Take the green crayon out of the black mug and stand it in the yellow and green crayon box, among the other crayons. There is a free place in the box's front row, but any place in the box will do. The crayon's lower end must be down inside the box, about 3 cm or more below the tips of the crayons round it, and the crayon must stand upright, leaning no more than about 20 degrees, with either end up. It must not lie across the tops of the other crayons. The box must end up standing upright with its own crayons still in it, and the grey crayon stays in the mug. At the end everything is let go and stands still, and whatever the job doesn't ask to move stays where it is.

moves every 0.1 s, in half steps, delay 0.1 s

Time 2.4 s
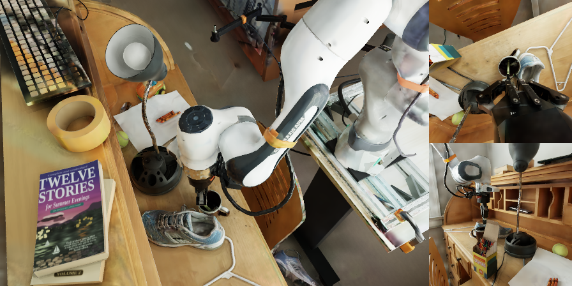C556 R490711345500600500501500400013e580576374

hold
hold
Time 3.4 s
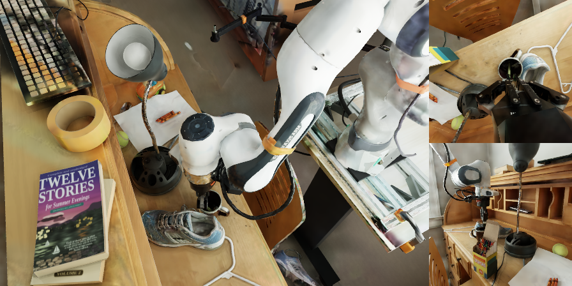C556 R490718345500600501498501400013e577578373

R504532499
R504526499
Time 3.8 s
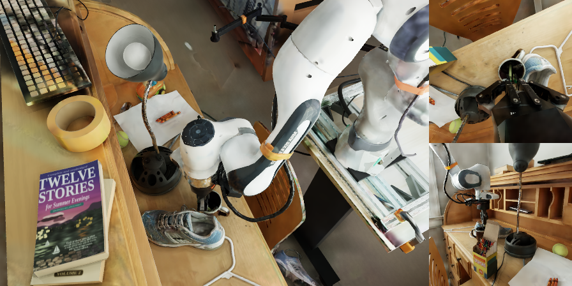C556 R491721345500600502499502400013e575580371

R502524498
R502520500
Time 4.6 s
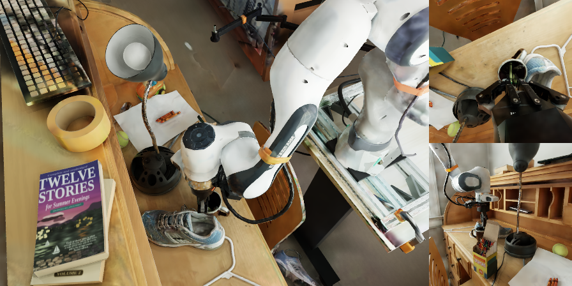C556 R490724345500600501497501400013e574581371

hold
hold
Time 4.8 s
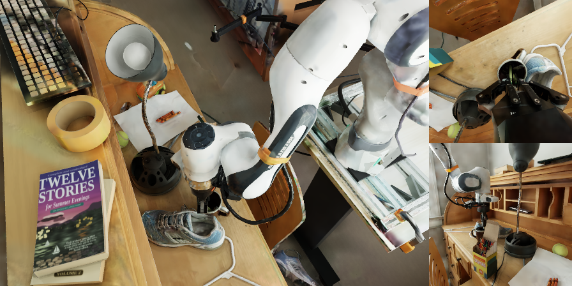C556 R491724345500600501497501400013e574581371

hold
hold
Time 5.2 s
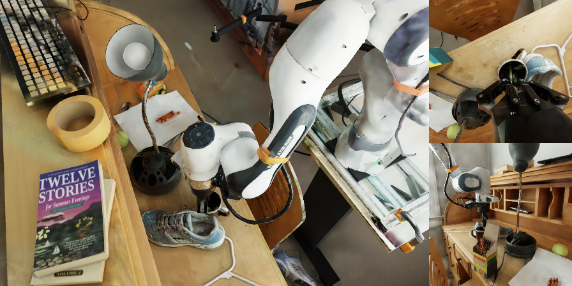C556 R491724345500600500498501400013e573581371

hold
hold
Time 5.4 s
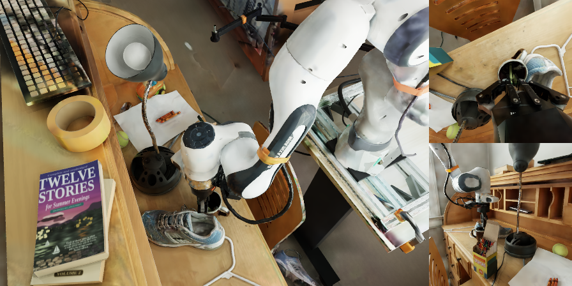C556 R491724345500600501498501400013e573581371

R502498500500502500487
R502498500500502500487
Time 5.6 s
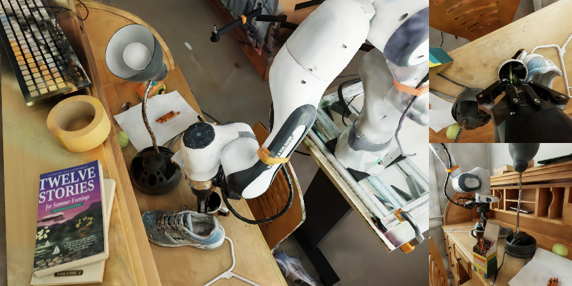C556 R491725345500600500498500400011e573581371

R502498500500502500489
R502498500500500500494
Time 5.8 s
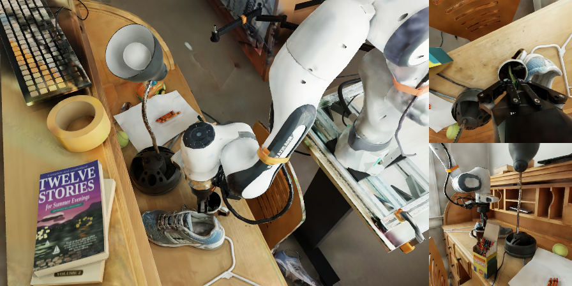C556 R491724345500600500498500400006e574581371

R502498500500500500494
R502498500500500500494
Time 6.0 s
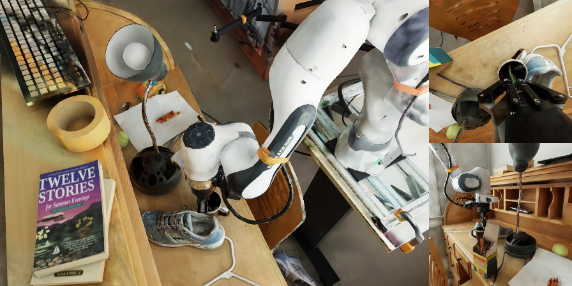C556 R491724345500600500498500400006e574581371

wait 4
R504478501
R506458503
R506428503502504502494
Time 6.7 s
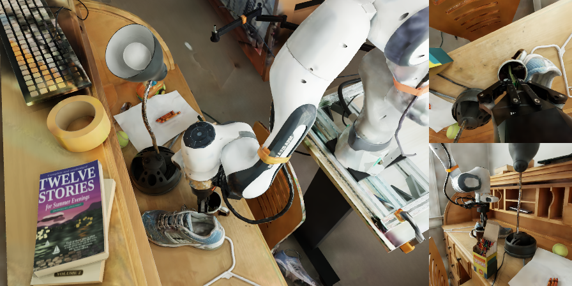C556 R491723345500600500498500400006e575580371

R511404505504508501494
R522378515511518505494
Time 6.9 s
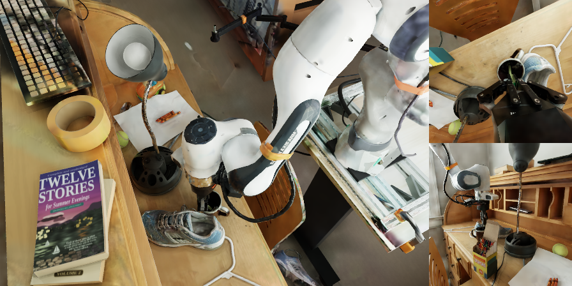C556 R490718344499600499496499400006e578578373

R532362528515528510494
R557374561520538515494
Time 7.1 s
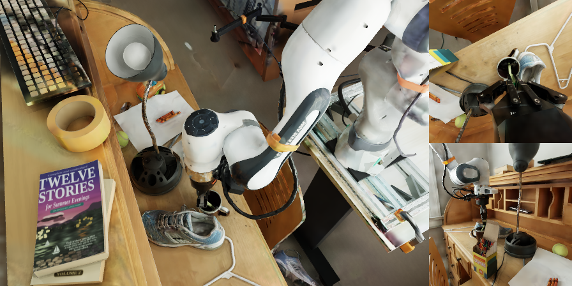C556 R491709345497600501491501400006e584574375

R579390588523544517494
R593420617523548521494
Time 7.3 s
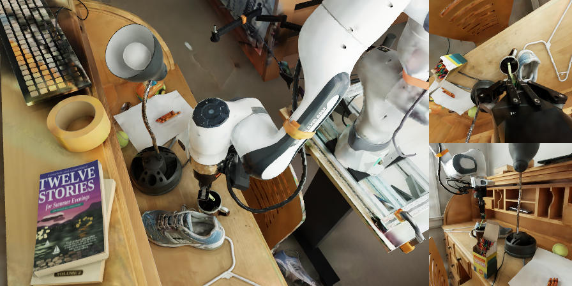C556 R494700349492599507481505402006e592570380

R595442632523552523494
R586462644520554528494
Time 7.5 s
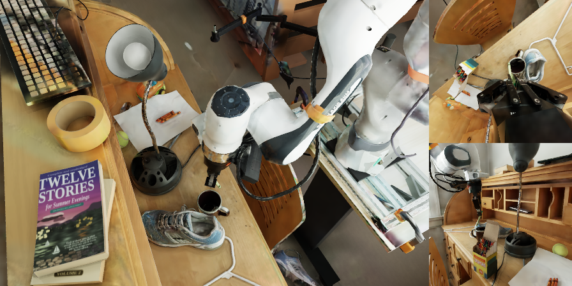C556 R500695358488598514469509406006e600567385

R575472651518554532494
R553480656517554534494
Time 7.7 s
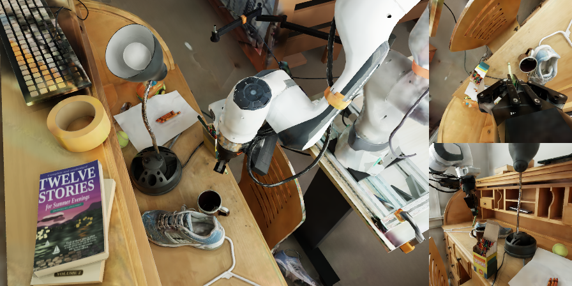C556 R506694369484597521455512411006e608565390

R537486656515552538494
R514492649511546537494
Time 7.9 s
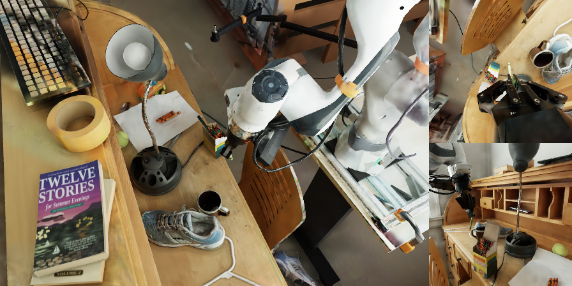C556 R510693381480594528443511419006e614565394

R499496641511540535494
R485500613508530527494
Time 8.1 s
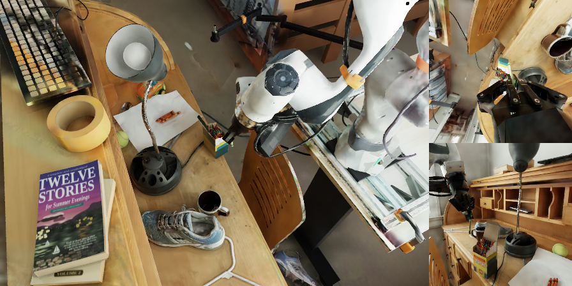C556 R511693392475591532434508426006e618565396

R476502590505522522494
R475500556504514514494
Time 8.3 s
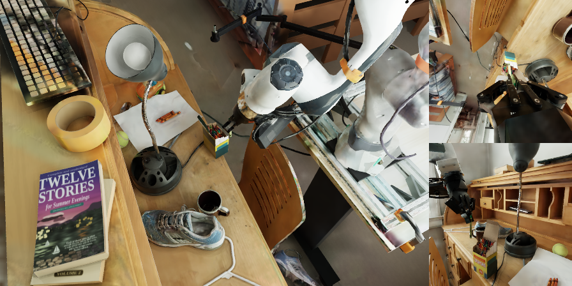C556 R511693399472589535429505430006e619565396

R478500531503508510494
R482502517503504506494
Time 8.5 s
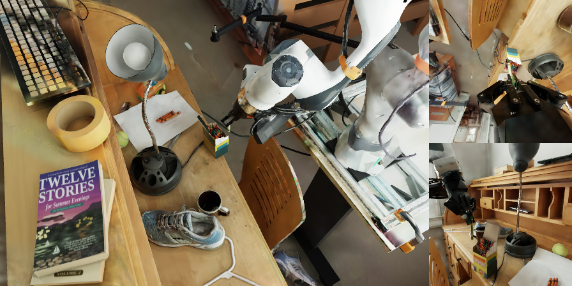C556 R510693401471589536427504432006e619565396

R481502511
R483502510
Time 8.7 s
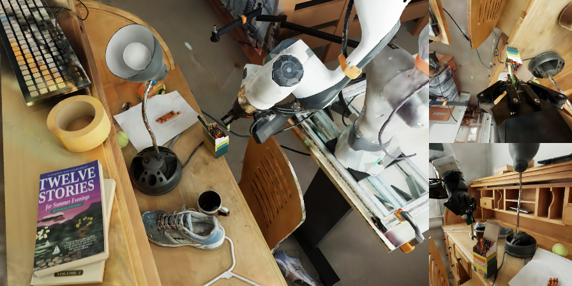C556 R510693401471588536426503433006e619565396

R484502512
R483502510
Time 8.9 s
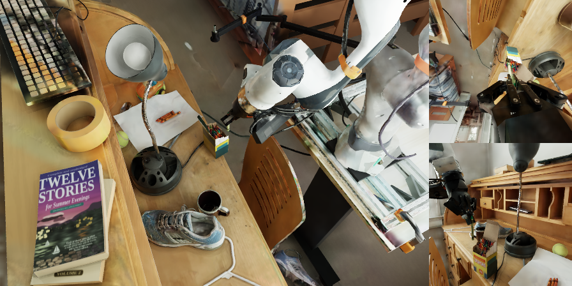C556 R510693402470588537426503433006e619565396

R485502510
R487500506
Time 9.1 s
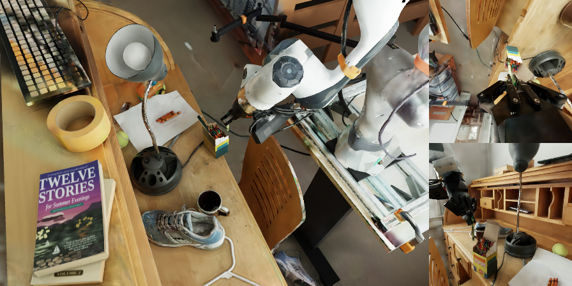C556 R509693402470588537426503433006e618565396

R490500503
R494498501
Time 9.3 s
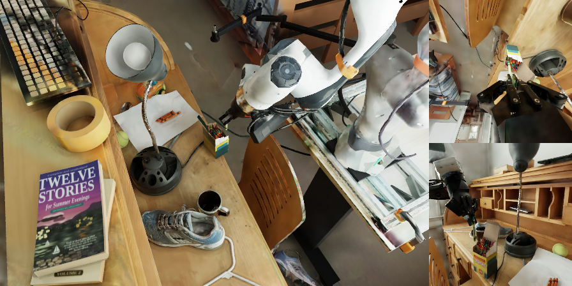C556 R508693403470588538426503433006e617565395

hold
hold
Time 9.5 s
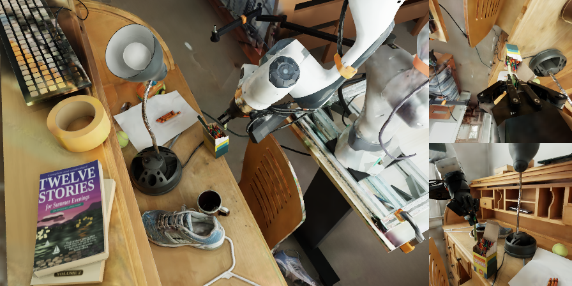C556 R508693403470588538426503433006e616565395

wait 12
R504506497
R504512499
R504518499500498498494
R502522500
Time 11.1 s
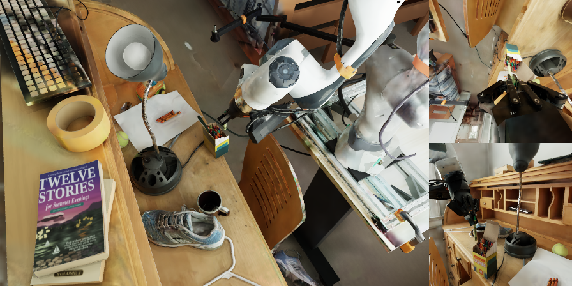C556 R508694403470588538426504433006e616565395

R500526500
R498530500
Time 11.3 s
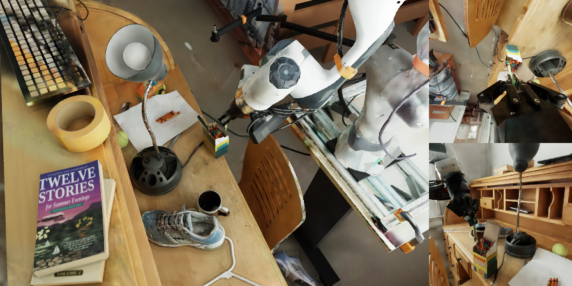C556 R508694403470588537427504432006e616565395

R496532501
R494534501
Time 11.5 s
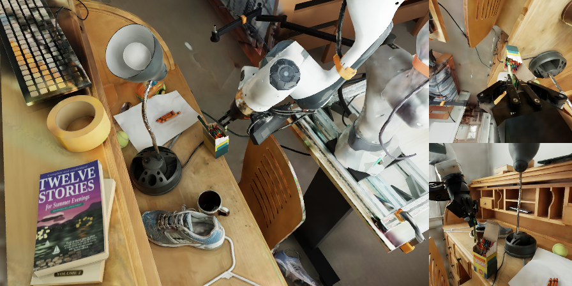C556 R508696402470588537427504432006e615565395

R492532501
R490532503
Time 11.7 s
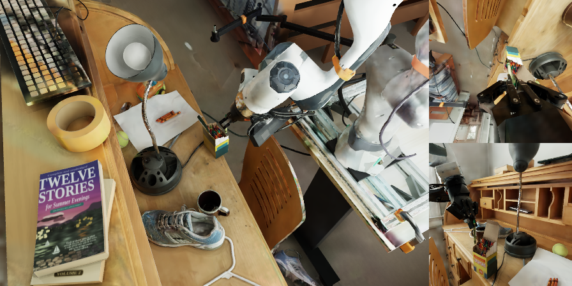C556 R509698402470588537427504432006e613565395

R488528504
R486526504
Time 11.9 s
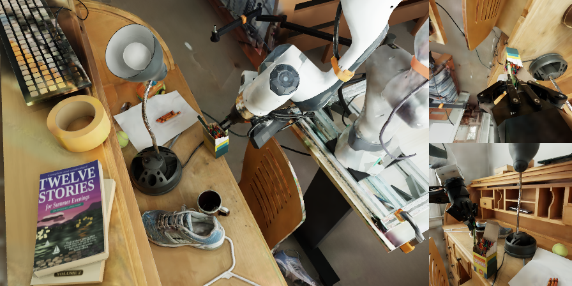C556 R509699402470588537427504432006e612565394

R484526504
R482526504
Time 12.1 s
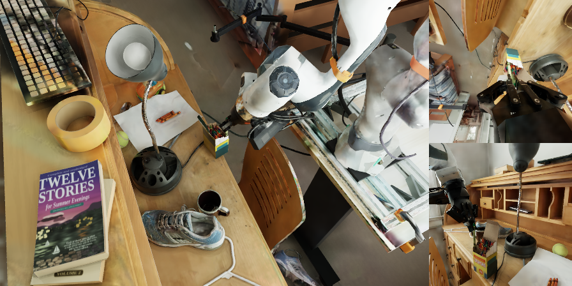C556 R509700401470588537427504432006e611565394

R482528504
R480530505
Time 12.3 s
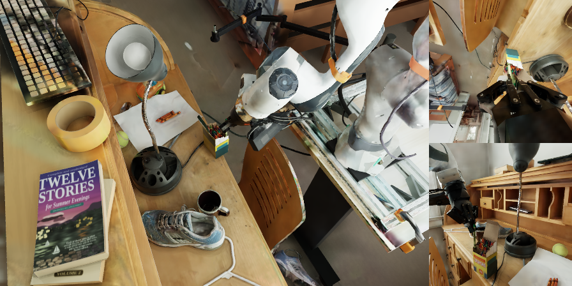C556 R509701401470588537427504432006e609565394

R482528504
R484528504
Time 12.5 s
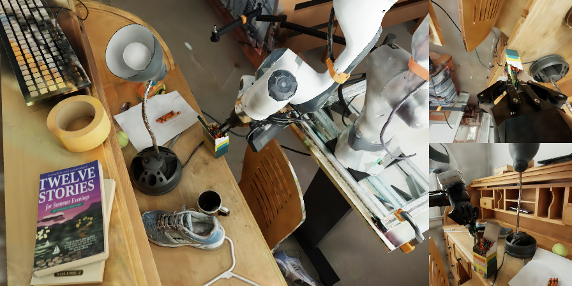C556 R508703401470588537427504432006e608565394

R488530504
R488528504
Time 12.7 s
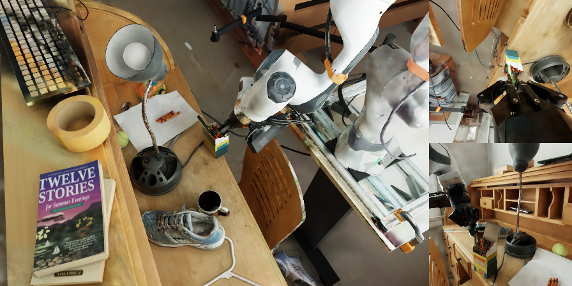C556 R508704401470588537427504432006e606566393

R491528505
R493528505
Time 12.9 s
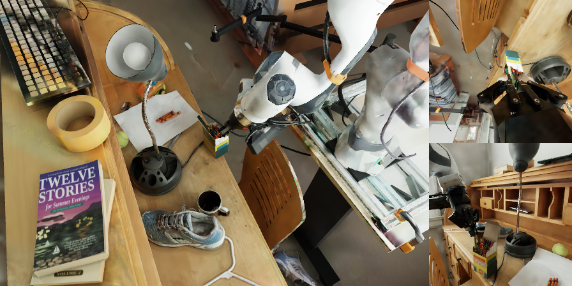C556 R508705401470588537427504432006e605566393

R493530505
R493524505
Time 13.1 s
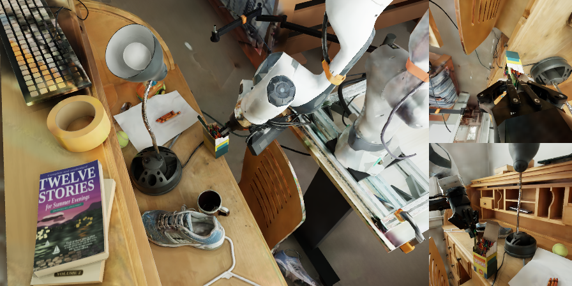C556 R509707401470588537427504432006e604566393

R493526505
R493526505
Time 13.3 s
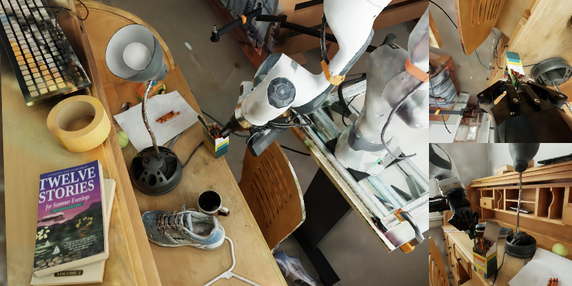C556 R509708401470588537427504432006e603566393

R495528505
R495530505
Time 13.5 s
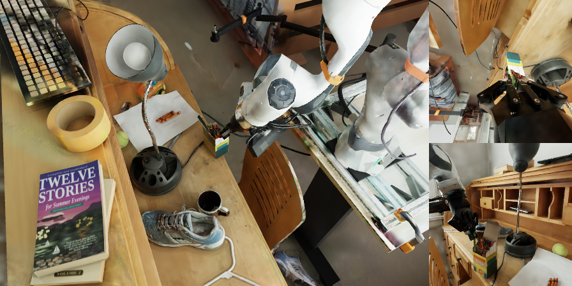C556 R509709401470588538427504432006e602566393

R495530505
R495532505
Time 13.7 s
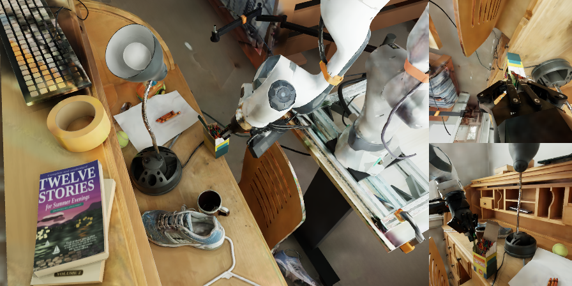C556 R510710401470588538427504432006e601567392

R495532505
R495532505
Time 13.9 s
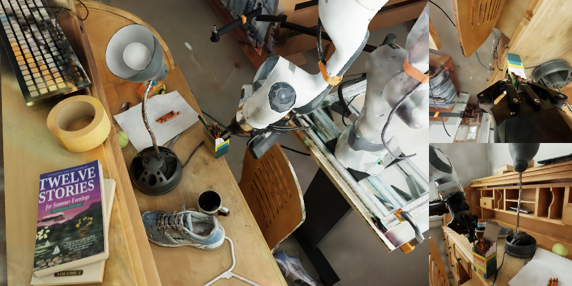C556 R510711401470588538427504432006e599567392

R493528505
R493522505
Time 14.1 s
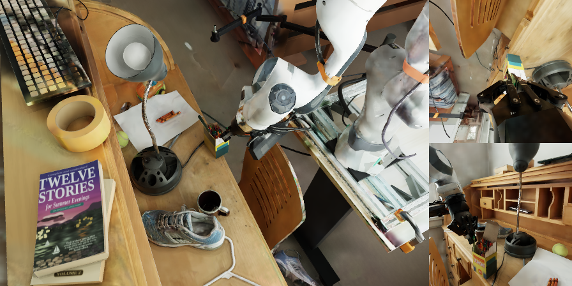C556 R510712401470588538427504432006e598567392

R493518505
R493514505
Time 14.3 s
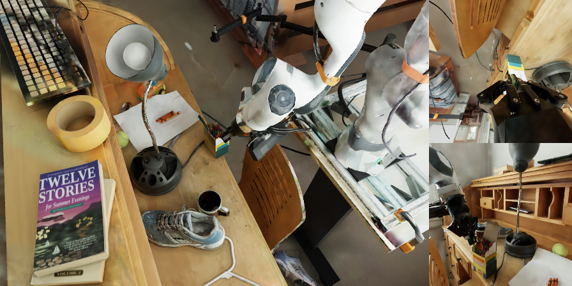C556 R510713401470588538427504432006e598567392

R493514505
R493512505
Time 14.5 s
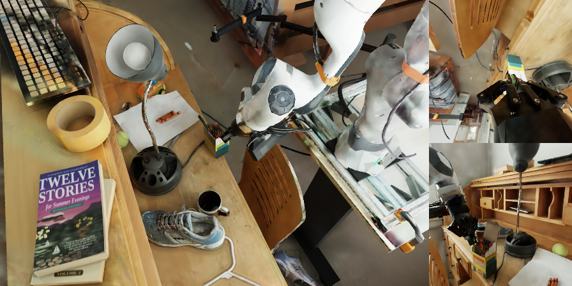C556 R510713401470588538427504432006e597568392

R492512503
R492508503
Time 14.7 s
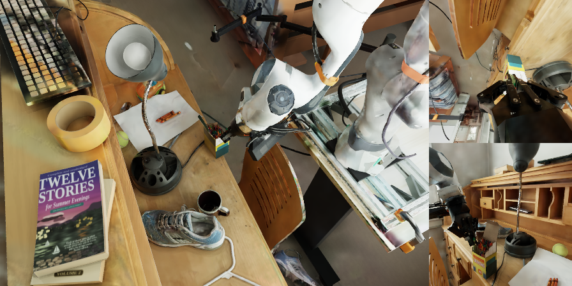C556 R510714402470588537427504432006e596568392

R494504501
R498500498
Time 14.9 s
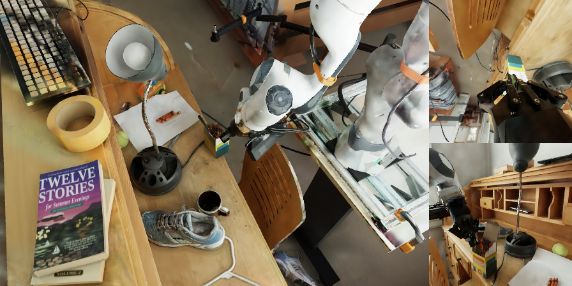C556 R509715402471588537426504432006e595568392

hold
R501498496
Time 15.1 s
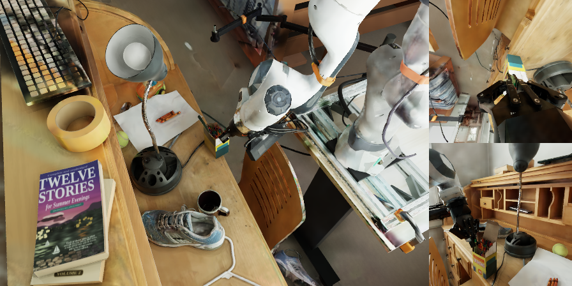C556 R509715402470588537427504432006e595568392

R501498496
R501498496
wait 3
R502498500502500498514
R502498500502500498505
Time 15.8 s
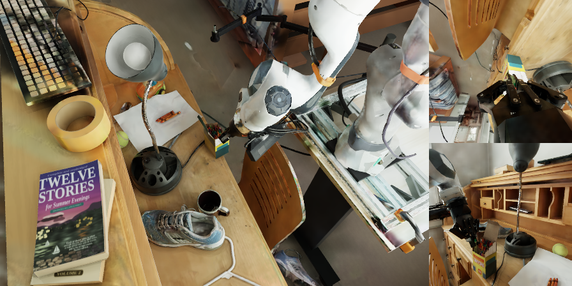C556 R509715402470588537427504432007e595568392

R502498502502500498505
hold
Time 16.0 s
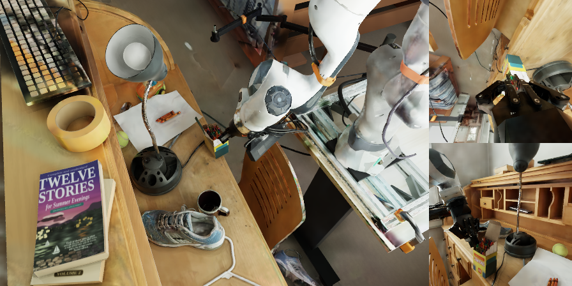C556 R508714401470588537427504432011e595568392

R505500503
R505500503
